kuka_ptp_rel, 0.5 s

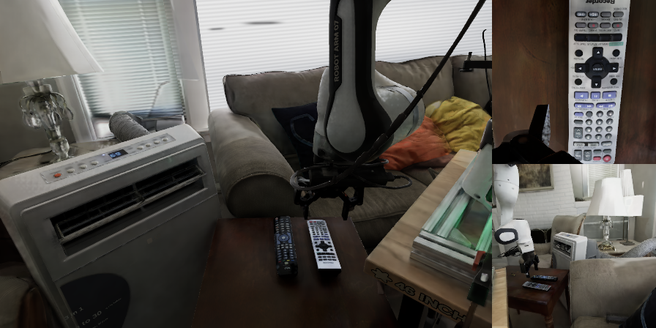R joints 29 31 18 -158 48 196 43, 268 195 103, 5 1 -100, 72 69 4, 86. Camera -12 675 513, 68 -59 -44, -68 -73 -6

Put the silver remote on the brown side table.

PTP_REL {A1 5.08, A2 -2.48, A3 -4.52, A4 -0.74, A5 -0.09, A6 -2.40, A7 0.81}
GRIP(88.4)
